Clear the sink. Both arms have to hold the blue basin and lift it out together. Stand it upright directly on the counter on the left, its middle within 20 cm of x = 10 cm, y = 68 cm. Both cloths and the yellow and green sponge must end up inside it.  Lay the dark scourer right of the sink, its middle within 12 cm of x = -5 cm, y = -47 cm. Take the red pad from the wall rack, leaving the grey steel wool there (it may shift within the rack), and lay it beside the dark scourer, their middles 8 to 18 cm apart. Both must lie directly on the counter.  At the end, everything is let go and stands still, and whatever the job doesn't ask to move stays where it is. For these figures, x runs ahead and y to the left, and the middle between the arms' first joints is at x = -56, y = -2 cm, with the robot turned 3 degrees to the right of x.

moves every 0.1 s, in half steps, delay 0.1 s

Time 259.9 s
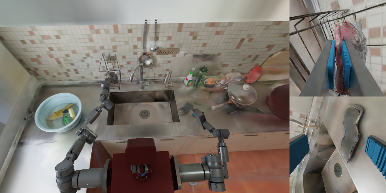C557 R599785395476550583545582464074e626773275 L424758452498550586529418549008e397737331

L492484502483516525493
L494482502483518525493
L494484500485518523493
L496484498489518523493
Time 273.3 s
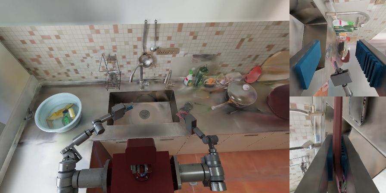C557 R588789386472545585523589460006e620777264 L476765396580518557518402506045e372761305

R576488458493504480495e548466468
R529494485498502492495e517486489
R504498498
hold
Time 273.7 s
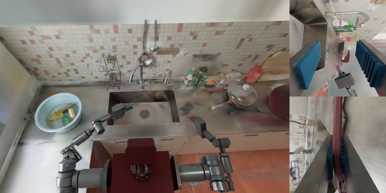C557 R597787380477550584530586458006e628771257 L476765396580518557518402506045e372761305

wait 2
R500526502e496500492
R500574502e485506477
R500582498e481506475
R500544494e491502488
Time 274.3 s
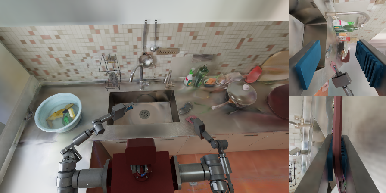C557 R597799380477550583530585457006e627772255 L476765396580518557518402506045e372761305

R498508498
hold
hold
hold
R500500500500500500521
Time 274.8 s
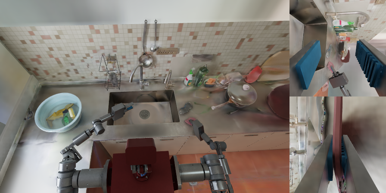C557 R597801380477550583530585457006e626772254 L476765396580518557518402506045e372761305

R500500500500500500521
R500500500500500500508
hold
hold
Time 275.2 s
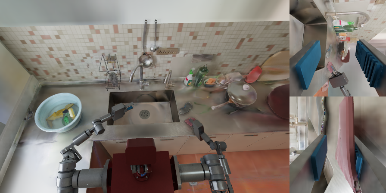C557 R597801380477550583530585457026e626772253 L476765396580518557518402506045e372761305

hold
R503500488
R507502476
R509504474
R507504472
R507502472
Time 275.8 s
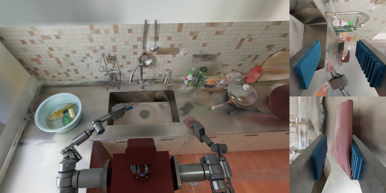C557 R598801375477550584530586457026e627770249 L476765396580518557518402506045e372761305

R505502484
R505498484
R507494476
R507494474
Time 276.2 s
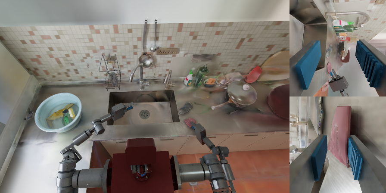C557 R600800370477550584530586457026e628767244 L476765396580518557518402506045e372761305

R507494474
R507496474
R505498482
R505488488500500500540
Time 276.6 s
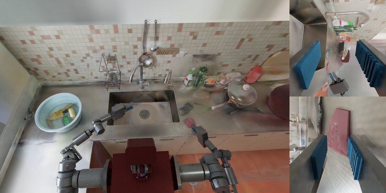C557 R601799365477550583530585457026e629764239 L476765396580518557518402506045e372761305

R505478488500500500540
R503476488500500500524
R503476488500500500508
R504480490
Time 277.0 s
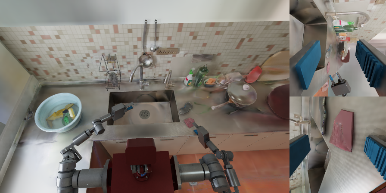C557 R602794363476549584529586458073e630762237 L476765396580518557518402506045e372761305

R502480494
R502476496
R502474496
R502474494
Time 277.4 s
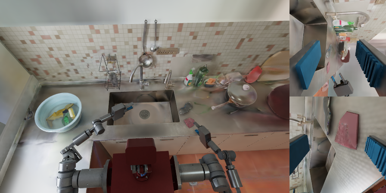C557 R602789362476549584529586458073e631760236 L476765396580518557518402506045e372761305

R502474494
R500474496
R500486498
hold
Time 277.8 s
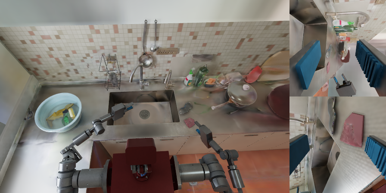C557 R602784361476549584530586458073e633759236 L476765396580518557518402506045e372761305

hold
hold
hold
hold
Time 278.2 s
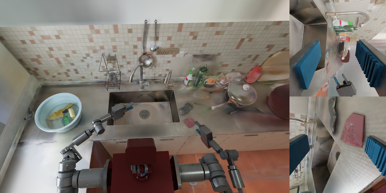C557 R602784361476549584530586458073e633759236 L476765396580518557518402506045e372761305

hold
hold
hold
hold
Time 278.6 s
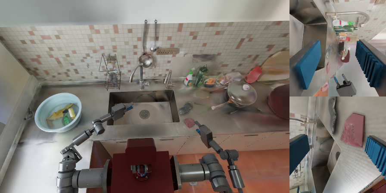C557 R602784361476549584530586458073e633759236 L476765396580518557518402506045e372761305

hold
hold
hold
hold
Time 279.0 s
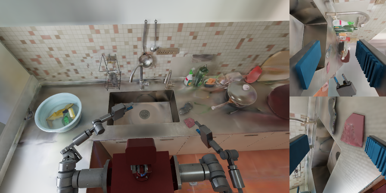C557 R602784361476549584530586458073e633759236 L476765396580518557518402506045e372761305

done
